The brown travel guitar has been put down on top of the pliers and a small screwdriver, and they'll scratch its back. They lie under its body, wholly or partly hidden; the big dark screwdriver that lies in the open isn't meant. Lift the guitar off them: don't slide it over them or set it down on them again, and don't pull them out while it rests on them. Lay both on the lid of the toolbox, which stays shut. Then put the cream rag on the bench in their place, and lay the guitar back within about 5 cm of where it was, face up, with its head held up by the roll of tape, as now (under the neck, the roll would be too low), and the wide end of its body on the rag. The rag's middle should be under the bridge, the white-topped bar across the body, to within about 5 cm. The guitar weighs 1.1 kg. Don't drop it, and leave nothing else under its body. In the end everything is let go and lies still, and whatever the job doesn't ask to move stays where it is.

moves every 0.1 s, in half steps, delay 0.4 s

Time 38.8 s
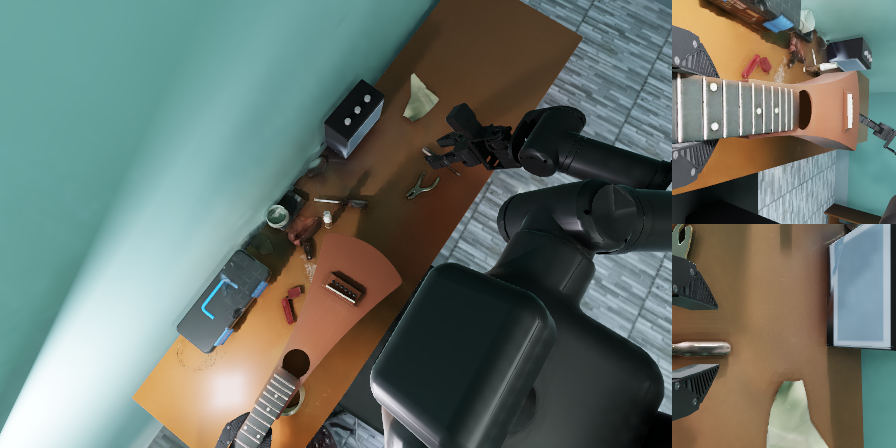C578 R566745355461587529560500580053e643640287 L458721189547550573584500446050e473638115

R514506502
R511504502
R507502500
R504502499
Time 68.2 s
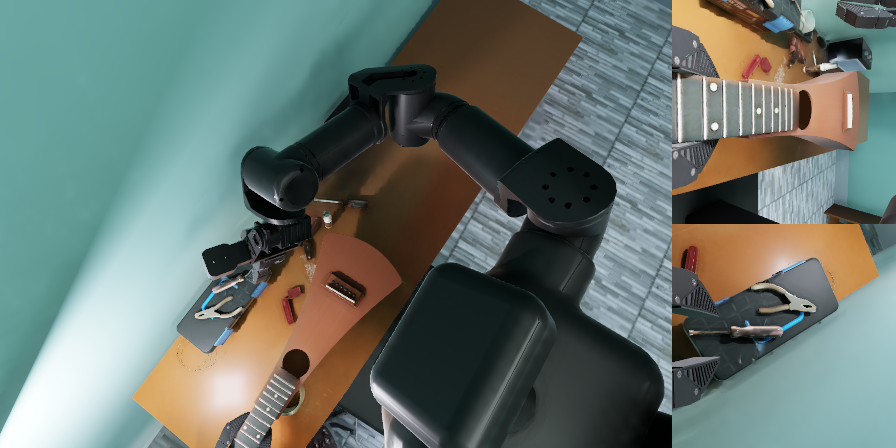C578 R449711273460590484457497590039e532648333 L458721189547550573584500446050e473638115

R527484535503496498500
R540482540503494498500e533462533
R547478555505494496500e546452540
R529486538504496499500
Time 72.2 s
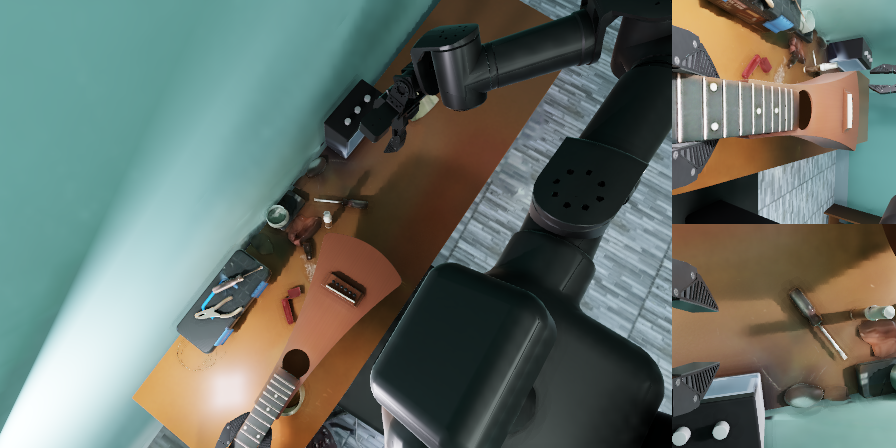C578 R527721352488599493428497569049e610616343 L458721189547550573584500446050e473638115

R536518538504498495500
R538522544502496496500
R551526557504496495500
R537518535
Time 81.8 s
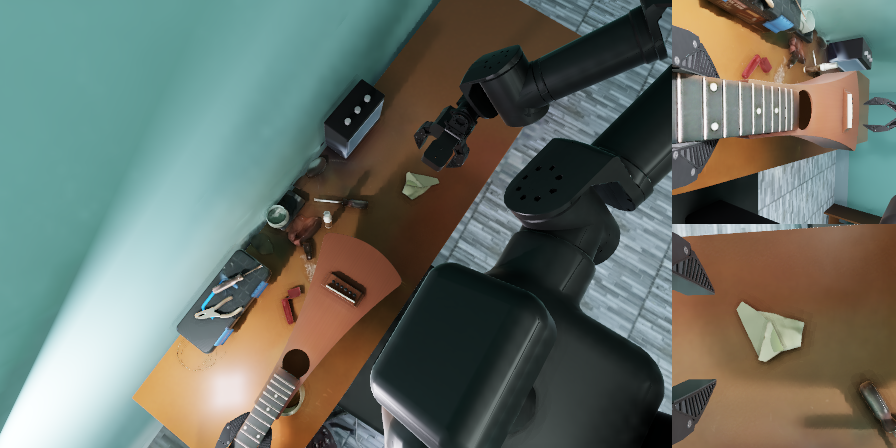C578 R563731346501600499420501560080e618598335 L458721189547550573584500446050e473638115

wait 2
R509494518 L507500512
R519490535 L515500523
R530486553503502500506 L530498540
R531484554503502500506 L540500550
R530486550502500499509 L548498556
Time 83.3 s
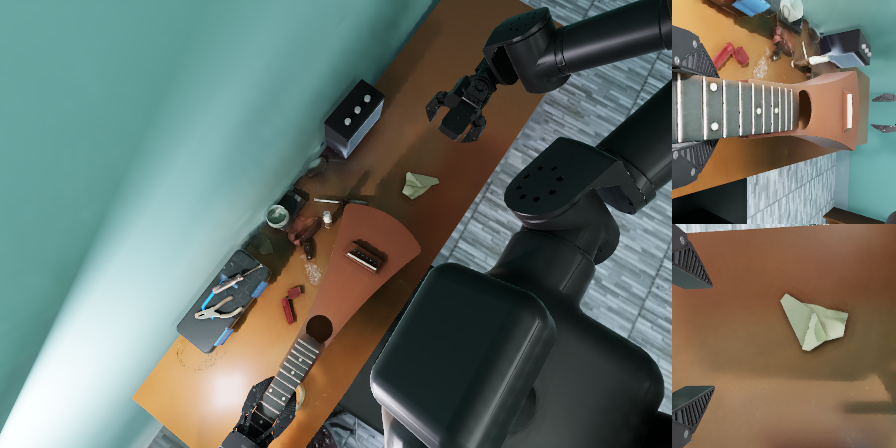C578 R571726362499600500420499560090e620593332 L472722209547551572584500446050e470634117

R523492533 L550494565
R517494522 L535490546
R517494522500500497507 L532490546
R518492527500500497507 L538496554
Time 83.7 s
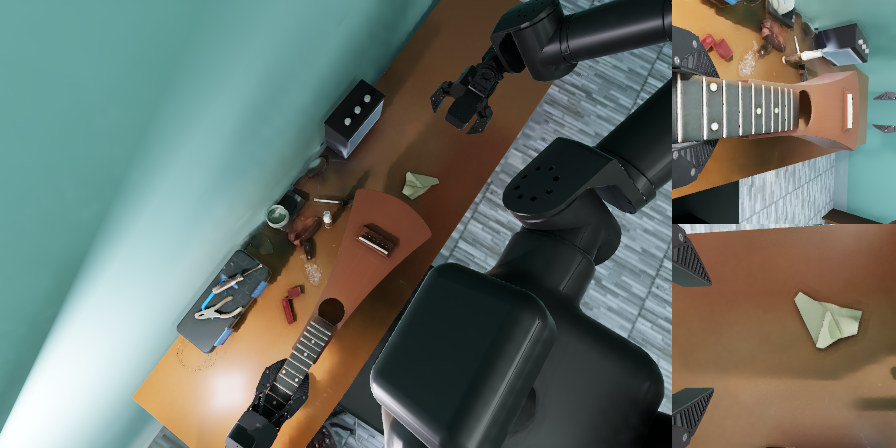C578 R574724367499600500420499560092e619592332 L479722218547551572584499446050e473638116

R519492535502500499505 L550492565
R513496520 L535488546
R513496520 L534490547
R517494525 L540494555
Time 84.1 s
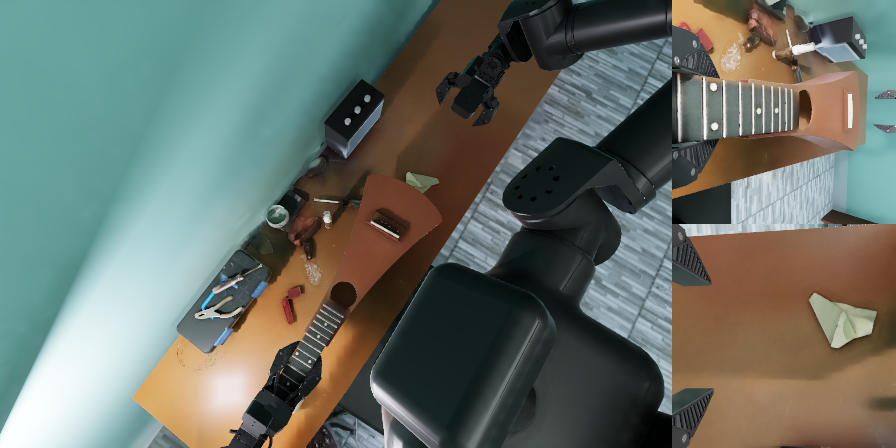C578 R578723372500600499420500560095e619592332 L485723227546551572584499446050e477645116

R521492534 L551490567
R514496522 L536486548
R513496520500500500507 L535488546
R514494525498500501507 L541494554
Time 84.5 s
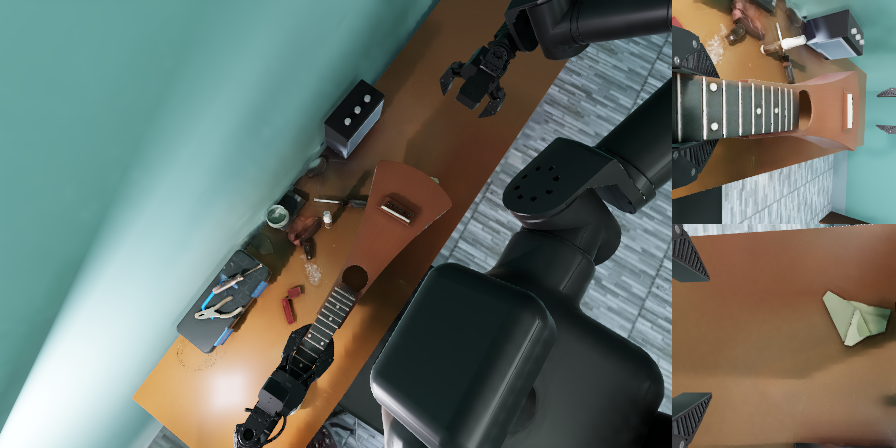C578 R580721377500600500420500560099e619592332 L492723237546552572584499446050e481653118

R520492533500500500506e489502508 L552488566
R514496522e489498508 L539484548
R515496519 L536488548
R516496521 L540496555
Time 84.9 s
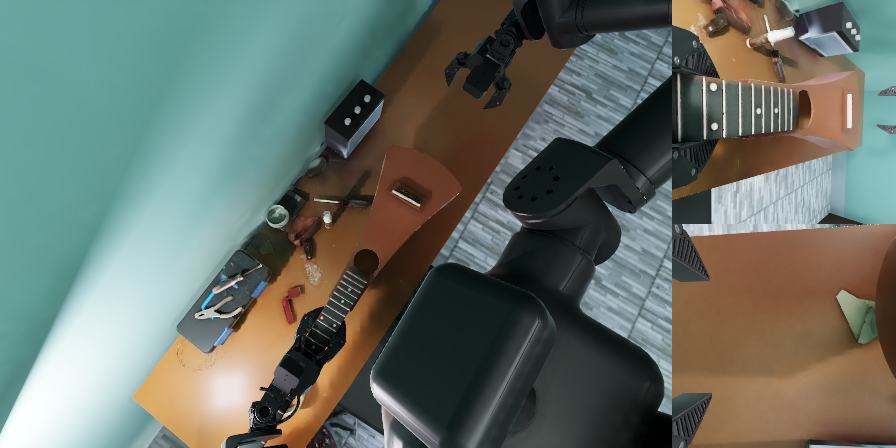C578 R583720382500600500420500559101e619593333 L499723246546552572584500446050e484661122

R517494525 L546492558
R510498513 L544496554
R502502503 L543510553
L533526540
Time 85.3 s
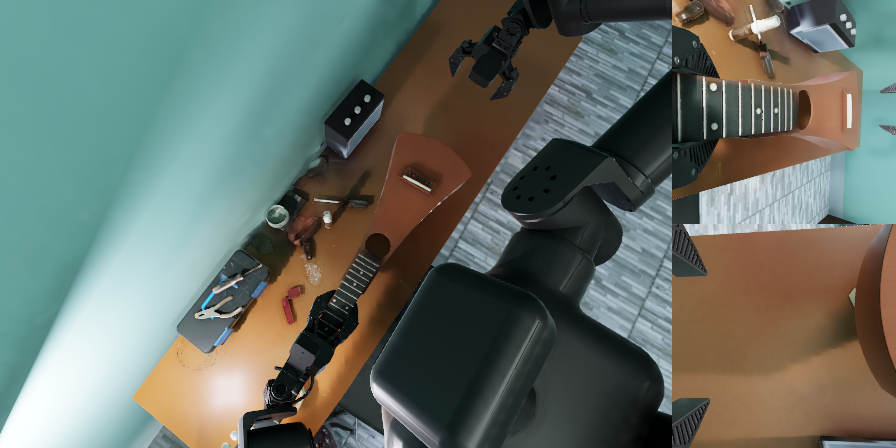C578 R586718387500600500419500559106e617593334 L505723256546552572584499446050e487670128

L525534526
L512538513
L508536511
L508536507
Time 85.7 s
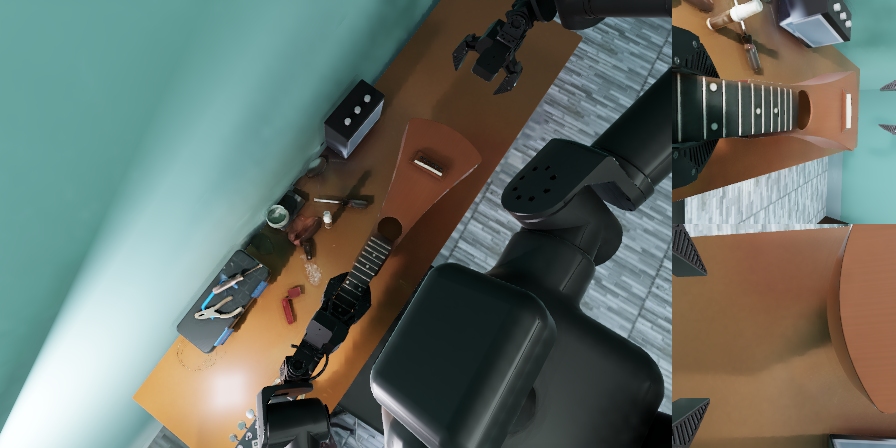C578 R587718390500600500420500559106e617594335 L513726266546551572584500446050e490678135

L508536507
L508526507
L508518507
L506516508
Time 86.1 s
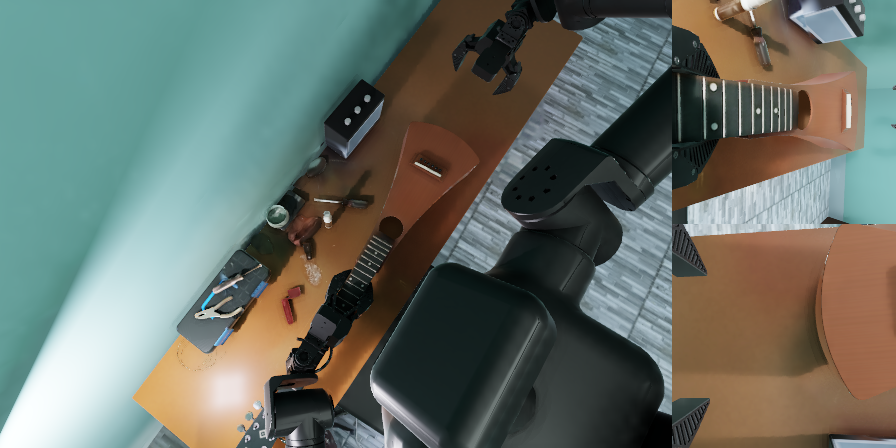C578 R587718390500600500420500559106e617594335 L514735267547551572584499446050e492681139

L506514508
L508504507
L507504502
L506504501500500500535
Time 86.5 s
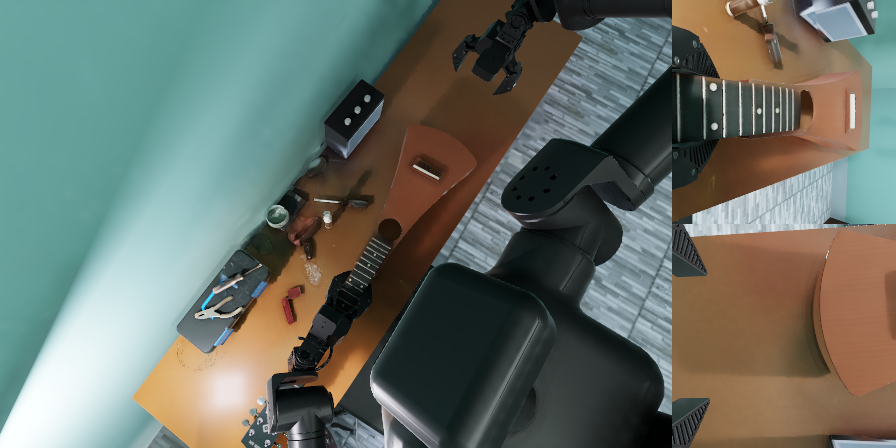C578 R587718390500600500420500559106e617594335 L514741267547551572584499446050e493682141

L506504501500500500535
L507504500500500500532
L506508498497502500515
L506506498
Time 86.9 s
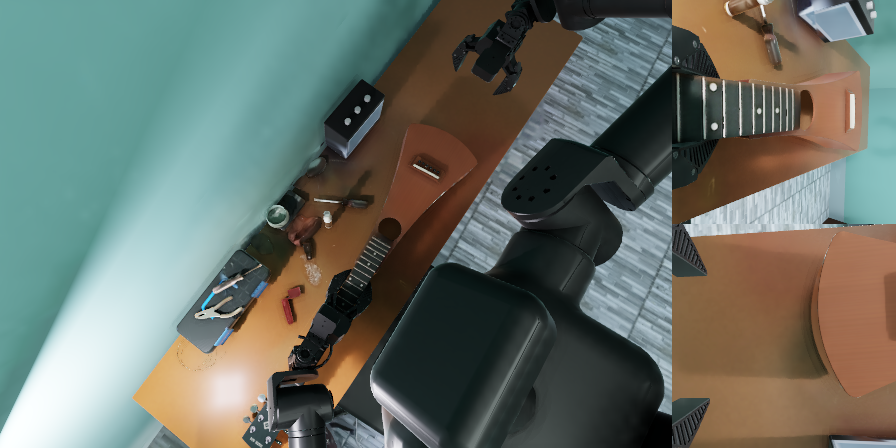C578 R587718390500600500420500559106e617594335 L514742268547550573584500446051e493683142

L502506499
L499504498
hold
L498480497
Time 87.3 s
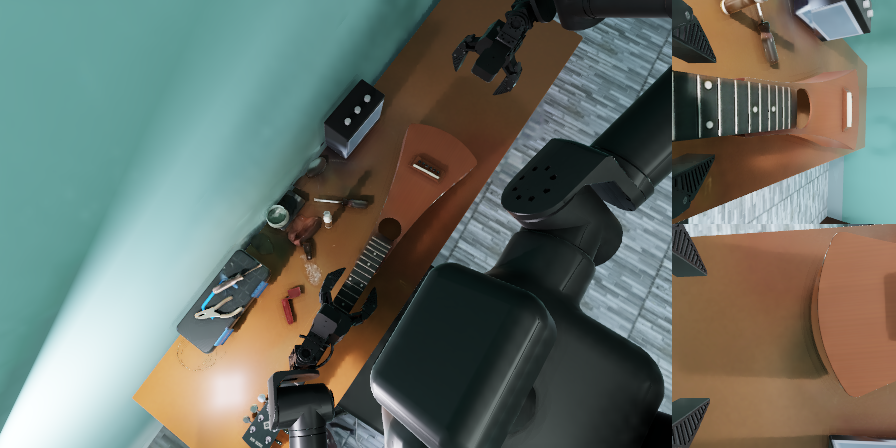C578 R587718390500600500420500559106e617594335 L515741269547549573584500446084e494683142

L498456497
L494434492
L489428486
L486430485
L483432481501500502516
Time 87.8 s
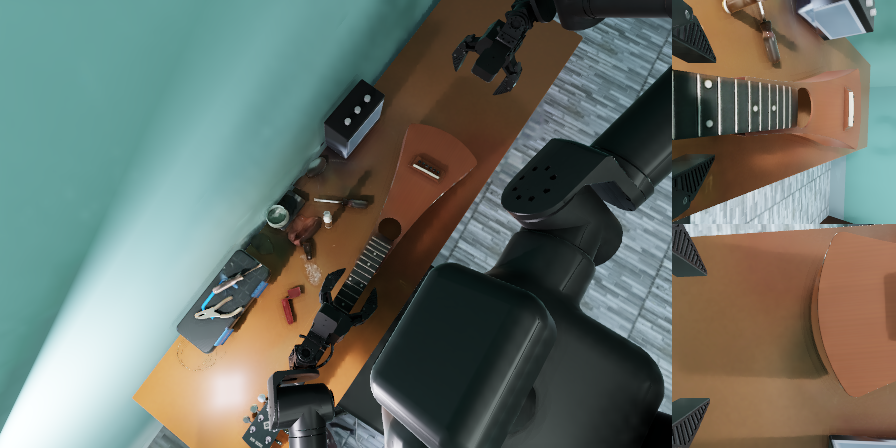C578 R587718390500600500420500559106e617594335 L515740268547550572584499446084e493682141

L482436476501500502516
L482446476501500502513
L487456482500500500505
L492476489
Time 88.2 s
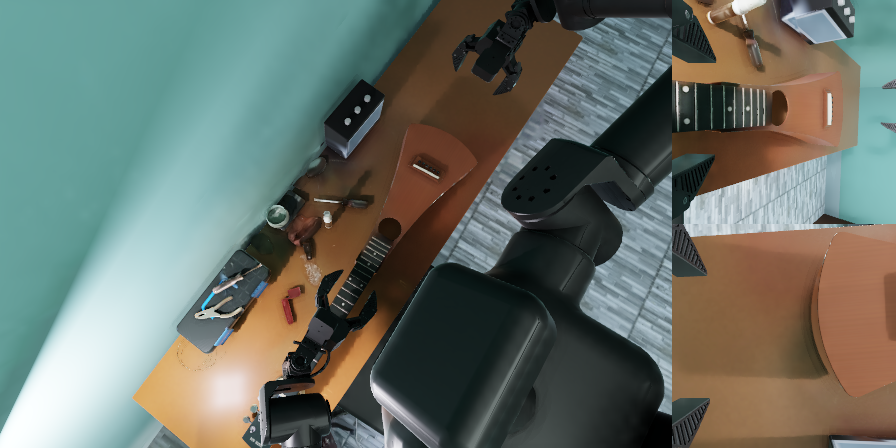C578 R587718390500600500420500559106e617594335 L513727266548550572584499446085e490678136

L493478490501500502507
L493480488500500500507
L493478490500500500506
L494482492
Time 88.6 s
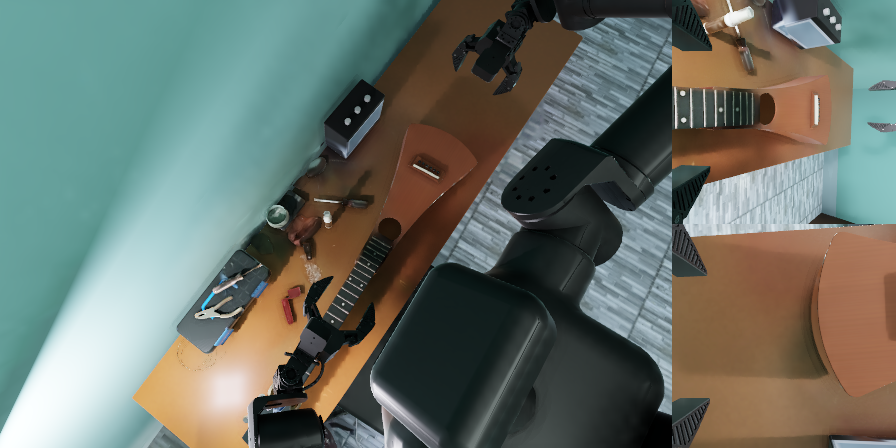C578 R587718390500600500420500559106e617594335 L510717262547550573584500446100e488673131

L495486494
L495488494
L497488492
L497488492
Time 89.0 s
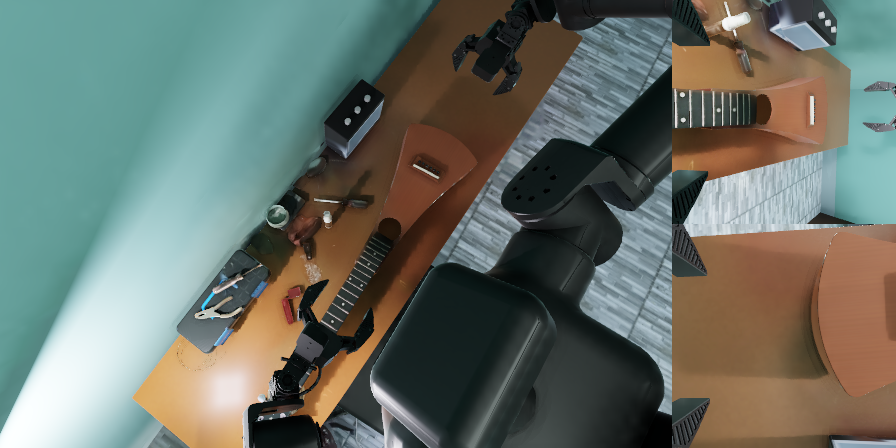C578 R587718390500600500420500559106e617594335 L509713260547550573584500446107e487671129

L495490494
L496492495
L499496498
hold
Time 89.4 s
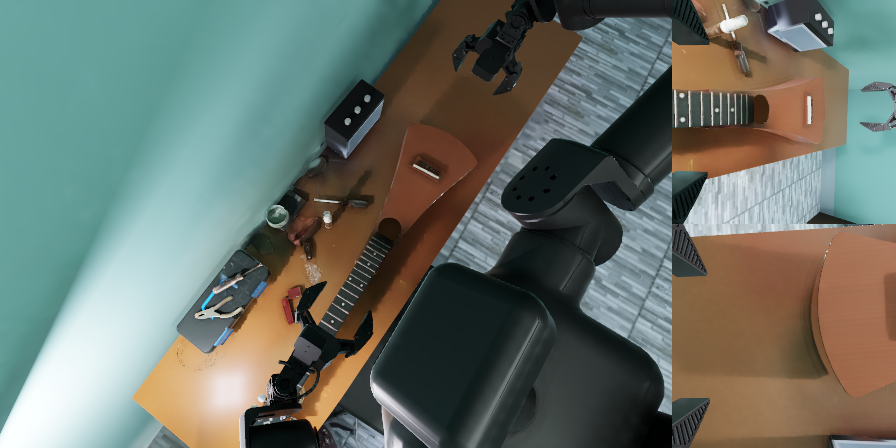C578 R587718390500600500420500559106e617594335 L508711259547550573584500446107e486670128

hold
hold
hold
hold
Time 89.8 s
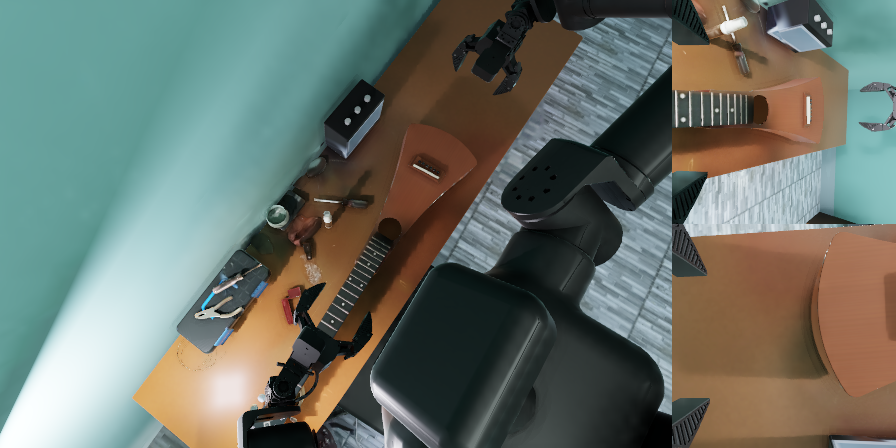C578 R587718390500600500420500559106e617594335 L508710258547550573584500446107e485669128

hold
hold
hold
hold
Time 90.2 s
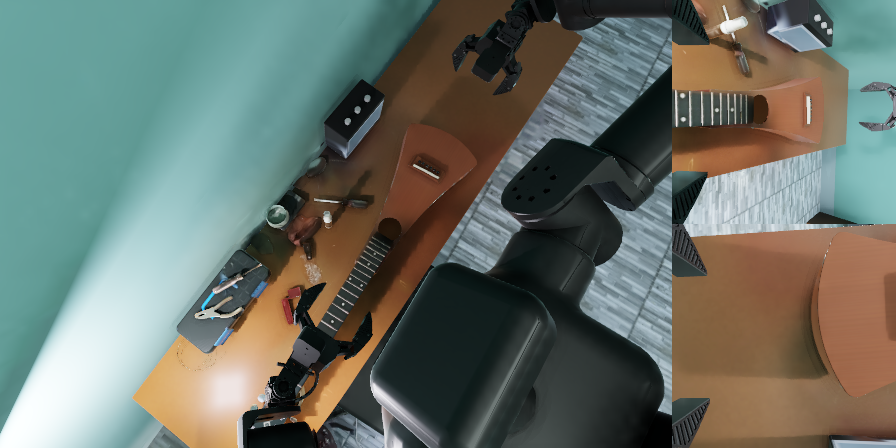C578 R587718390500600500420500559106e617594335 L508710258547550573584500446107e485669128

hold
hold
hold
hold
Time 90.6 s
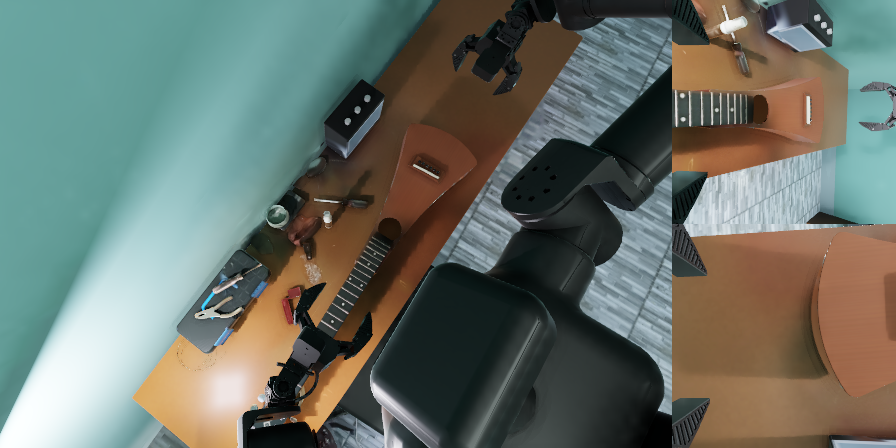C578 R587718390500600500420500559106e617594335 L508710258547550573584500446107e485669128

done
